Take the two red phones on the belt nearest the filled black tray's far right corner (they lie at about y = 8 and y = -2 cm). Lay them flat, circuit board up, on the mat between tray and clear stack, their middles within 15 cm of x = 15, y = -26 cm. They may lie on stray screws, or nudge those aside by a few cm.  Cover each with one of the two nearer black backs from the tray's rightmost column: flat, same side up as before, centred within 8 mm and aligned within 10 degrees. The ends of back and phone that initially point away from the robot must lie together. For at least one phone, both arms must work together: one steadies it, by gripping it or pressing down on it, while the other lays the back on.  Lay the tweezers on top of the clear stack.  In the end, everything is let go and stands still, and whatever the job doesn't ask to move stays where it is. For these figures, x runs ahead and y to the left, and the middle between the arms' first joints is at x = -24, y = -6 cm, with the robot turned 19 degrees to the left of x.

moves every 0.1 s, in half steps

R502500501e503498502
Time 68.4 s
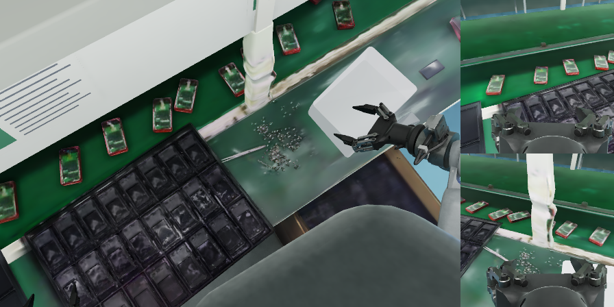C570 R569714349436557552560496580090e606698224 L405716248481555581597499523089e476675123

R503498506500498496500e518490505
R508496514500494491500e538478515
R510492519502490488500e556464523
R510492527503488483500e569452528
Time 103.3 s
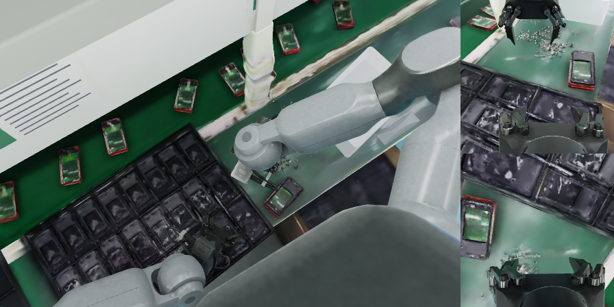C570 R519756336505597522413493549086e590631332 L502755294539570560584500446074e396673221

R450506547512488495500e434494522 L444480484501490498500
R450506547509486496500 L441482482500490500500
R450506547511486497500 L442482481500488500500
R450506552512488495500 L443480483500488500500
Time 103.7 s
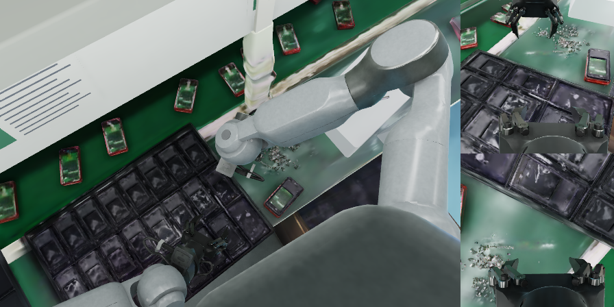C570 R508757347506595531409492540086e577630336 L488751290533570564589500454074e390666209

R450510547512488495500 L441482482500490500500
R452512548512488495500 L442482485501490498500e483476433
R454514545510486494500 L443482483500488500500e487480430
R451512546510486494500 L443482483498488499500
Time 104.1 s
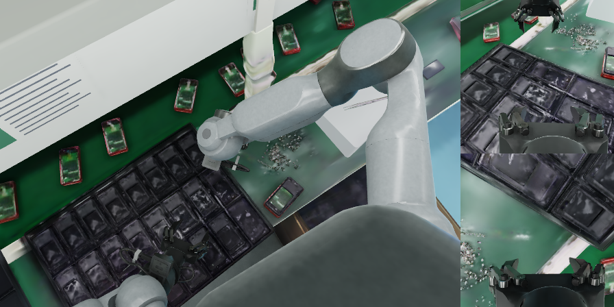C570 R498759357505592539405492531086e565631338 L476748287528570566592500461074e386661197

R451512546512488495500 L443480483500488500500
R453512547512488495500e452522500 L439480486500488500500
R454512545510488494500e455524498 L442480485501488498500
R452512544510490494500 L465488494501492498500
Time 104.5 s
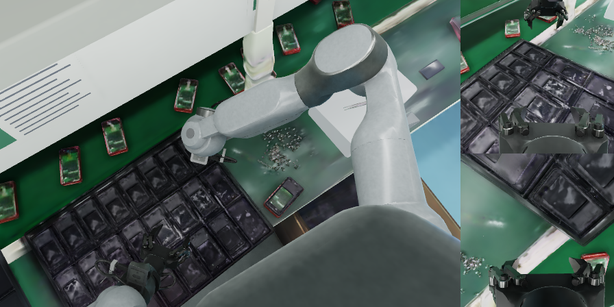C570 R489760367505588547403493523086e555634338 L464745284523570568595500469074e384654186

R449512545512488495500 L492496498
R449512545512488495500 L503496502
R453514547510488494500 L503496502
R450512547511486497500 L502496501e504506493
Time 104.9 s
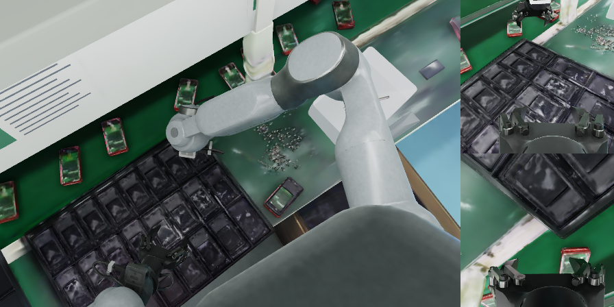C570 R479762377503584554401495514086e546637337 L464745284522570568595500469074e384653185

R450512547511488497500 Le502506492
R474510525506494497500
R474508522506494497500
R471510527506492497500e481524494
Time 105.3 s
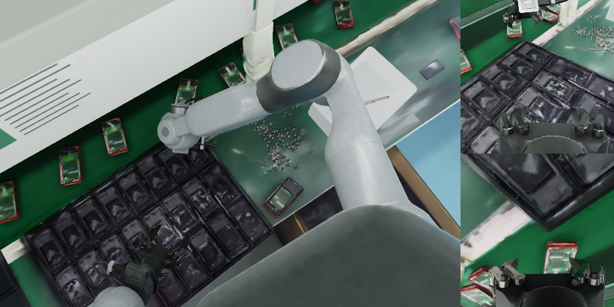C570 R472763383502581559400497508086e539639335 L464744284523569568595499469074e385654185

R470508529506492497500e482526492
R486508513
R487506511503496499500
R485506514504496498500
